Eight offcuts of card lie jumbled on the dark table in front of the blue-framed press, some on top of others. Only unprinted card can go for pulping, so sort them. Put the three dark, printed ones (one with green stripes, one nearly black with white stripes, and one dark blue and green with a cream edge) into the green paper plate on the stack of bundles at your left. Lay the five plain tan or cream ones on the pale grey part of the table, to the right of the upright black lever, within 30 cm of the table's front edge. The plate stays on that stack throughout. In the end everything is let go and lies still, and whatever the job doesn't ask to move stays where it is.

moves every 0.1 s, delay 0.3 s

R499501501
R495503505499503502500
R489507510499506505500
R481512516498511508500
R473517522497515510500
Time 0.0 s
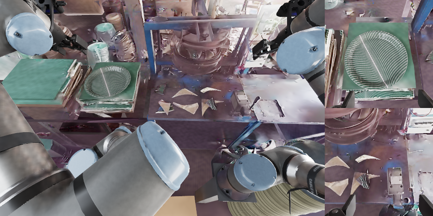C555 R598592373504589546600498494087 L410587383503587549600499495088

R465522527496519513500
R458527531495522515500
R451531533494526516500
R446535534493528517500
R442538533492530517500
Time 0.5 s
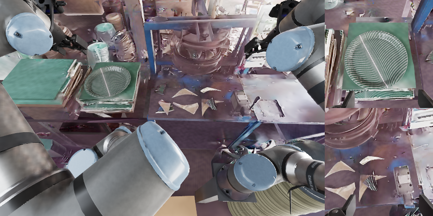C555 R591596379502590543598508480087 L410587383503587549600499495088

R439541531491531516500
R438542528491532516500
R438543525491532515500
R439542522491531513500
R443541518491529512500
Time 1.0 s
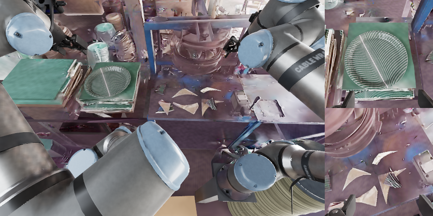C555 R575607389498593536584521451087 L410587383503587549600499495088

R448538514492526510500
R455533511493523508500
R463527508494519506500
R472520505496514505500
R482513503497509503500
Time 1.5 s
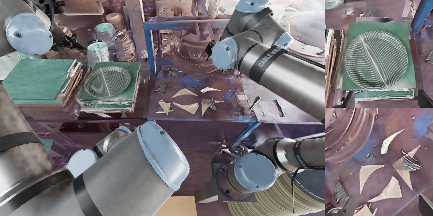C555 R558619395496596529562525426087 L410587383503587549600499495088

R489507502499505502500
R494504501
R497502500
R498501500
hold
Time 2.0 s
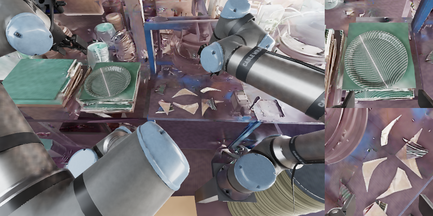C555 R551624396495596526552525418087 L410587383503587549600499495088

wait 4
R499501501
R496504502499503501500
R490508504498506501500
R483514507497510503500
R475519510496514504500
R467525512495517505500
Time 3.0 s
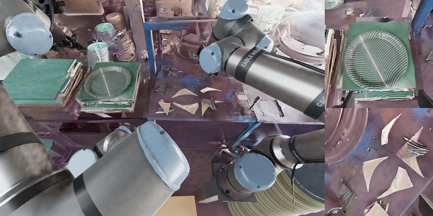C555 R550625396495596526551525417087 L410587383503587549600499495088

R460531514494521505500
R454537514493524505500
R449542514492527505500
R445548513492530505500
R442552512492532505500
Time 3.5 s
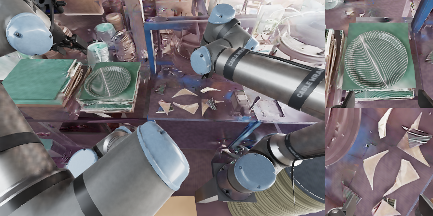C555 R542632400495597522535522409087 L410587383503587549600499495088

R440557509491533505500
R439560507491534504500
R439563504491535503500
R440564501491535502500
R442565498492534502500
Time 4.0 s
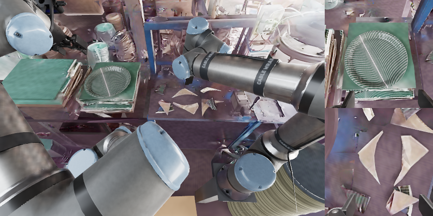C555 R525648403496599514503515401087 L410587383503587549600499495088

R445564496492533501500
R449563493493532500500
R453559492494530500500
R458555491494527499500
R463549491495524499500
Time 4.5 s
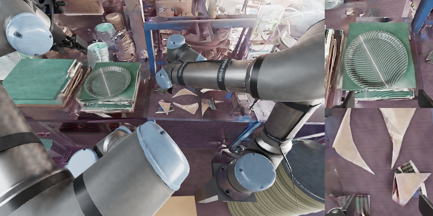C555 R507668403498600507468506406087 L410587383503587549600499495088

R469543491496521499500
R476534492497517499500
R483525494498512499500
R489516496498508500500
R493509498499504500500
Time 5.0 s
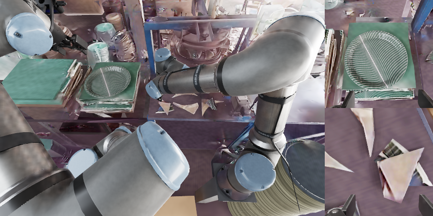C555 R496683400500600502444501417087 L410587383503587549600499495088

R496504500
R498501500
hold
hold
hold
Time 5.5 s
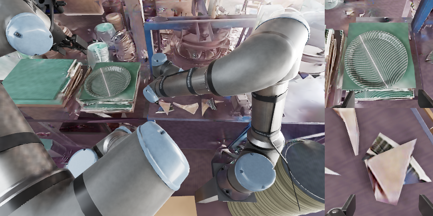C555 R493687399500600500439500421087 L410587383503587549600499495088

R500502499500500500481
R502505498500501500481
R503508497500501500481
R504510497
R504511497500501500494
R503510497
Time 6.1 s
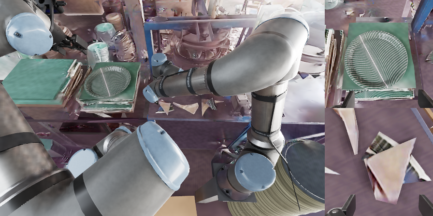C555 R493687399500600500439500421074 L410587383503587549600499495088

R503508498
R502508498
R502508498
R501508499
R501507499
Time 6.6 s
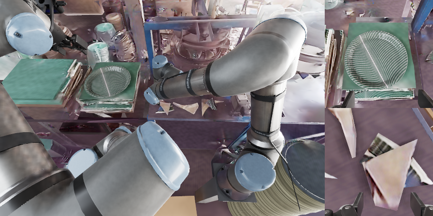C555 R494690399500600500438500422068 L410587383503587549600499495088

R501507499
R501506499
R501505499
R501505499
R502505499
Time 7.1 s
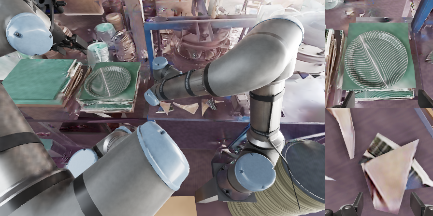C555 R494692399500600500438500422068 L410587383503587549600499495088

R502505499
R502505499
R501505499
R501505499
R501505499
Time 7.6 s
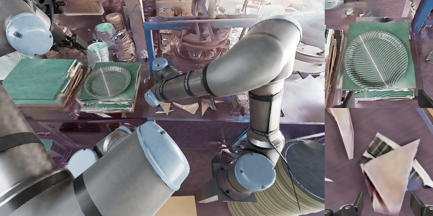C555 R494693399500600500438500422068 L410587383503587549600499495088

R501505499
R501505499
R502505499
R502504499
R502503499
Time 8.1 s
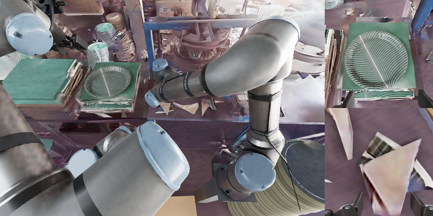C555 R494694399500600500438500422068 L410587383503587549600499495088

R502503499
R501502499
R501502499
hold
hold
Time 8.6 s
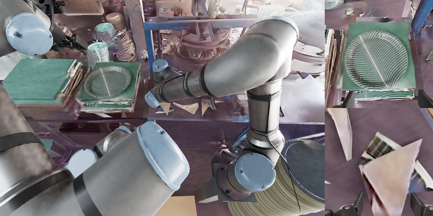C555 R494695398500600500438500422068 L410587383503587549600499495088

hold
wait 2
R500499501500500500482
R500500501500500500482
R500499501500500500482
hold
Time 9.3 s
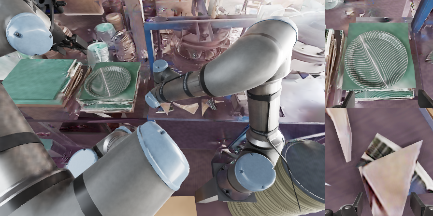C555 R494696398500600500438500422068 L410587383503587549600499495088

R500499501500500500495
hold
R500500500500500500460
R500500500500500500460
R500493500500500500460
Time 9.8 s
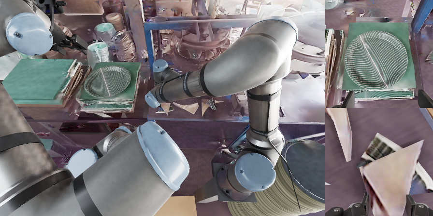C555 R494695398500600500438500422051 L410587383503587549600499495088

R501486500
R504470499
R506456499
R512444498500508500490
R518437497500516500490
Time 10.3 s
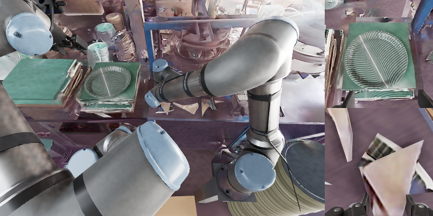C555 R494694398500600500438500422051 L410587383503587549600499495088

R515449497500516500490
R512464498500513500490
R507479499500508500490
R503489499500504500490
R501494500
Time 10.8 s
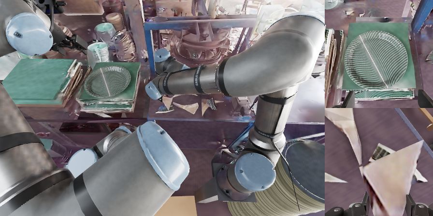C555 R498678398500600500430500429051 L410587383503587549600499495088

R500497500
hold
hold
hold
hold
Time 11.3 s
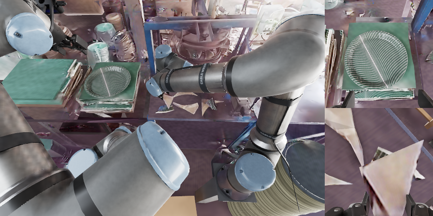C555 R499675398500600500427500431051 L410587383503587549600499495088

hold
R505498502500502500490
R519492509500509500490
R541483519500520500490
R568471528500533500490
R596460534500546500490
R622449535500558500490
R601458527500548500490
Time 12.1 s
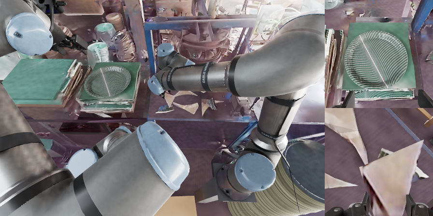C555 R505673400500600500421500439051 L410587383503587549600499495088

R616453521500554500490
R630448513500560500490
R606458508500549500490
R622452499500556500490
R631449488500561500490
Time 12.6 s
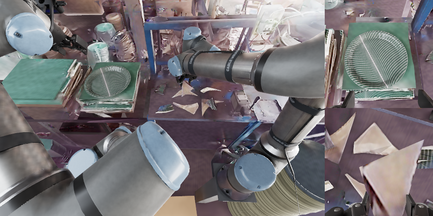C555 R538659409500600500401500489051 L410587383503587549600499495088

R605459487500550500490
R614455477500555500490
R614455468500556500490
R590464472500545500490
R590464465500546500490
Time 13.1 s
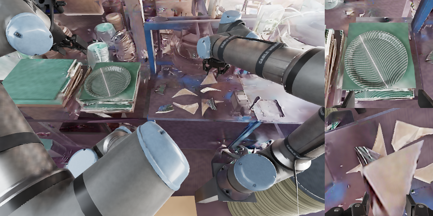C555 R574645408500600500411500545051 L410587383503587549600499495088

R582467462500543500490
R574469462500540500490
R559475467500532500490
R540483477499522500490
R523490486499513500490
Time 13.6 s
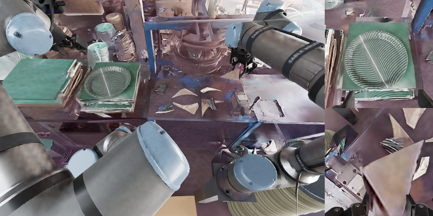C555 R602634398500600500443500582051 L410587383503587549600499495088

R512495492499507500490
R506498496500503500490
R503499498
hold
hold
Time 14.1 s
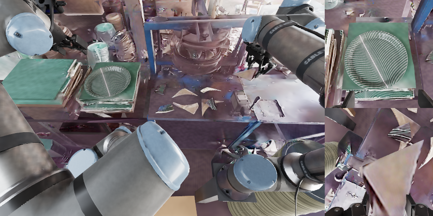C555 R611630393500600499459500591051 L410587383503587549600499495088

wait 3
R504506506500502500490
R516520520500507500490
R536542540500514500490
R560569559500521500490
R585597570500528500490
R573583557500523500490
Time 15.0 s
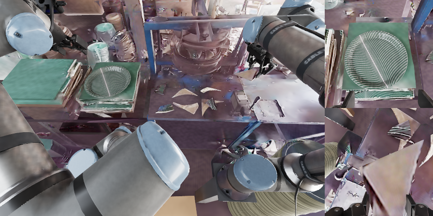C555 R614632395500600500463500593051 L410587383503587549600499495088

R587602553500526500490
R565577536500519500490
R578594532500522500490
R584605525500524500490
R569586517500519500490
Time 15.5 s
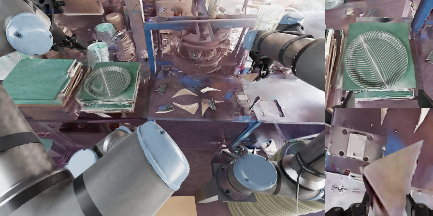C555 R636658412500600500487500599051 L410587383503587549600499495088

R567586511500519500490
R552569505500515500490
R537549503500510500490
R523532501500506500490
R513517501500503500490
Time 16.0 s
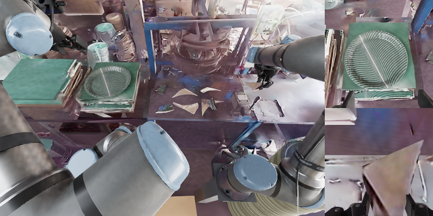C555 R658684418500600500508500600051 L410587383503587549600499495088

R506509501
R503504501
R502502501
hold
hold
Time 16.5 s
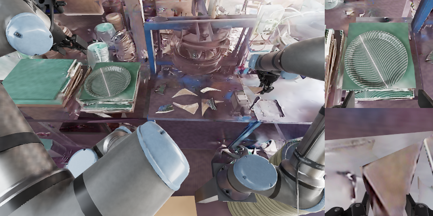C555 R663692418500600500513500599051 L410587383503587549600499495088

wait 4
R499504500
R499507500
R499509500
R499509500
R499508499499500500516
R499506499499500500516
R499504499499500500516
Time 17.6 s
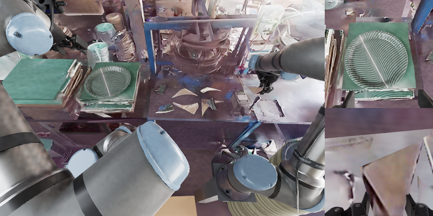C555 R664693419500600500513500599051 L410587383503587549600499495088

R499502500500500500516
R499494500500500500514
R499487500
R496471498
R494456498
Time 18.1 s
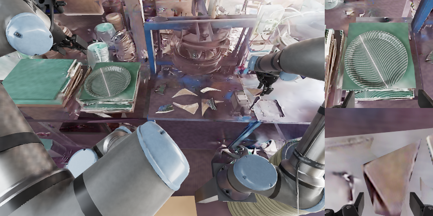C555 R664695418500600499514501599067 L410587383503587549600499495088

R489444495500499500485
R484435492500497500485
R486448493500497500485
R489463495
R494478497
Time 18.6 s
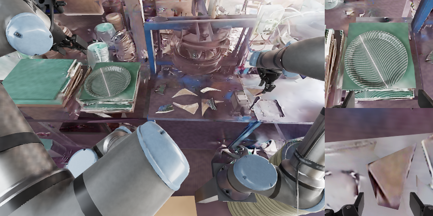C555 R662684417500600499513501599067 L410587383503587549600499495088

R497488499
R499494500
hold
hold
R501503501
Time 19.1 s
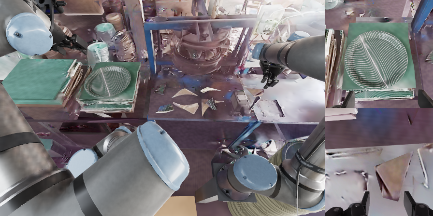C555 R659674416500600499511501599052 L410587383503587549600499495088

R501504501
R501504501
R501504500
R501503500
hold
hold
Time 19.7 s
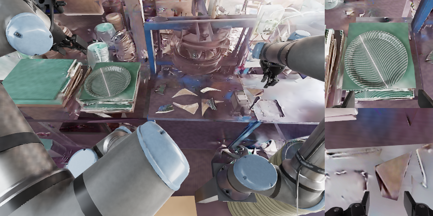C555 R659674416500600499511501599052 L410587383503587549600499495088

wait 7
L501501502500501500500
L506505508499505501500
L514511518498511502500
L525519530496518503500
L538529541494526505500
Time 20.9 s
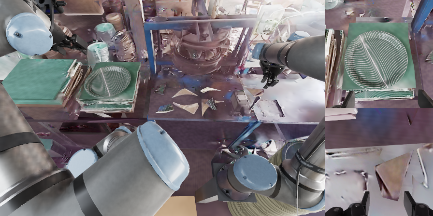C555 R659675416500600499511501599052 L410587384503587549600499495088

L554539551493533507500
L573549559492540508500
L593560562492545510500
L578549548494536508500
L594557545494538509500
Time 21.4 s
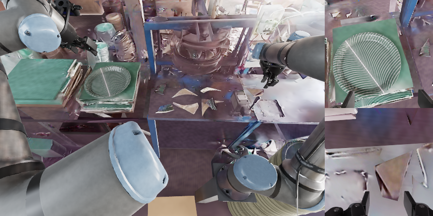C555 R659675416500600499511501599052 L420595395511590542596502471088

L611566539495541510500
L592554529496533508500
L611564523496538509500
L627573512496541510500
L604560507497533508500
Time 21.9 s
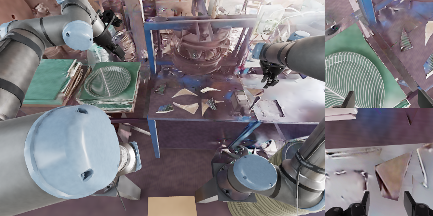C555 R659675416500600499511501599052 L449613409517594530575507434088

L618569496498536509500
L587551494499526507500
L600559484499530508500
L608566474499532509500
L587553477499526507500
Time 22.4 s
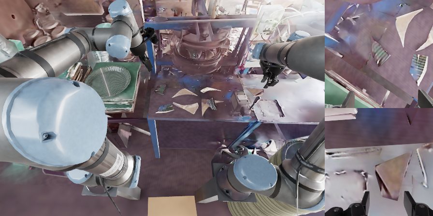C555 R659675416500600499511501599052 L482632412518596520545510411088

L591557470499527507500
L585555466500525507500
L578551465500524506500
L562542469500519505500
L542528478500513503500
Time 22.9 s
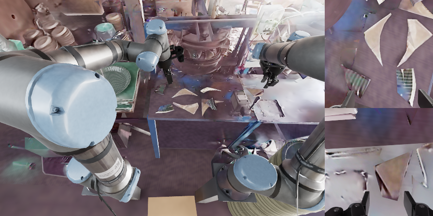C555 R659675416500600499511501599052 L510649404515598514517512402088

L525517487500508502500
L513509493500504501500
L506504497
L503502499
hold
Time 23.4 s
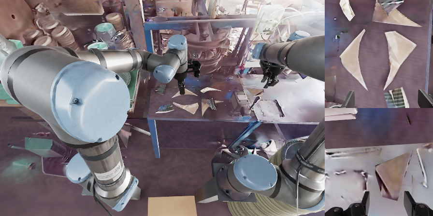C555 R659675416500600499511501599052 L524659397513598512501512401088

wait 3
L506502503500502501500
L523509508499509503500
L549520514498518505500
L577535518496529508500
L601552517495537510500
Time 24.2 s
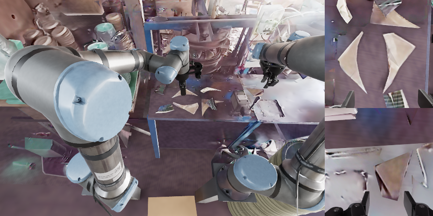C555 R659675416500600499511501599052 L526660397513598512499512401088

L615567511494543512500
L592556506496534509500
L590561498496533509500
L579559492496530508500
L565552490496525507500
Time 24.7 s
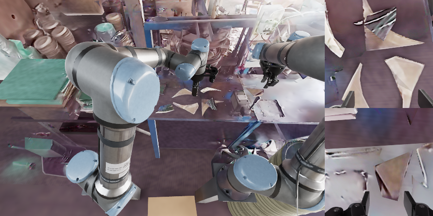C555 R659675416500600499511501599052 L553673402506600504465506406088

L546538491497518505500
L528524493498511503500
L514513496499506502500
L506506498
L502503499
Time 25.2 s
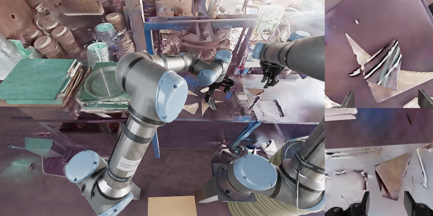C555 R659675416500600499511501599052 L572687400500600500442500418088

hold
hold
hold
hold
hold
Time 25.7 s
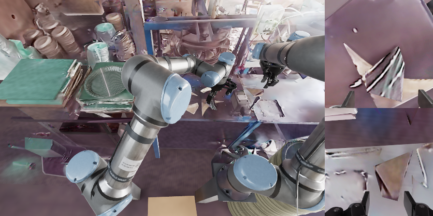C555 R659675416500600499511501599052 L574689399499600500440499420088

L500502500500498499491
L500504500500497499491
L500507501500497499491
L499509501500497500490
L499510501
L499510501
L499508500
L499508500
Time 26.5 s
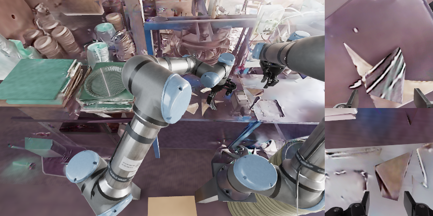C555 R659675416500600499511501599052 L574690399500600500442500419079

L499508500
L499508500
L499507500
L499507500
L499506500
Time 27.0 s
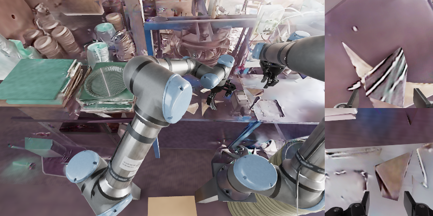C555 R659675416500600499511501599052 L574693399499600500442500418078

L499505500
L499505500
L499505500
L499505500
L500505500
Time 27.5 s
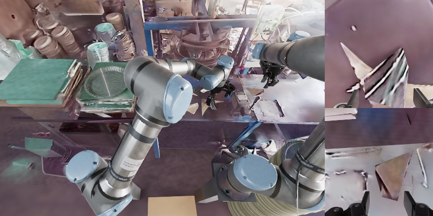C555 R659675416500600499511501599052 L574694399499600500442500418078

L500505500
L500505500
L499505500
L499505500
L499505500
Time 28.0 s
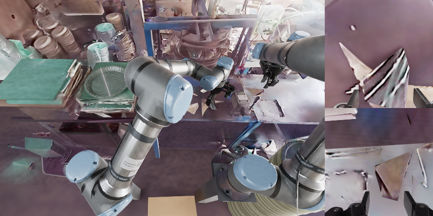C555 R659675416500600499511501599052 L574695399499600500442499418078

L499505500
L499504500
L499503500
L499503500
L500502500
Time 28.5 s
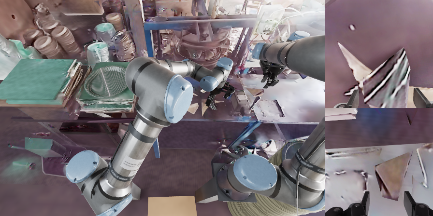C555 R659675416500600499511501599052 L574697399499600500442500418078

hold
hold
hold
hold
hold
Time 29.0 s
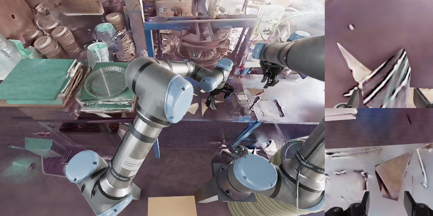C555 R659675416500600499511501599052 L574697399499600500442499418078

L500500500500499500460
L500500500500499500460
L500500500500499500460
L500499500
L500499500500500500460
L500499500500500500460
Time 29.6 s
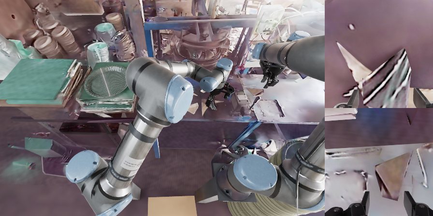C555 R659675416500600499511501599052 L574697399499600500443499418062

L499492500500500500460
L498486501500500500460
L491471501
L486457503
L476445504500503499490
